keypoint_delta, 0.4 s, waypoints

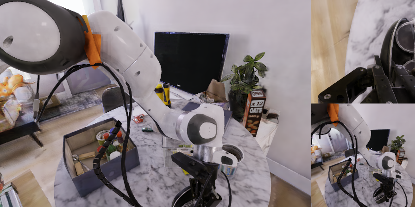R 109 548 258, -18 83 -53, -38 44 81, 14. Camera 601, -3 48 88, 100 7 0

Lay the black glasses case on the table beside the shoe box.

R499500499505494489494507512
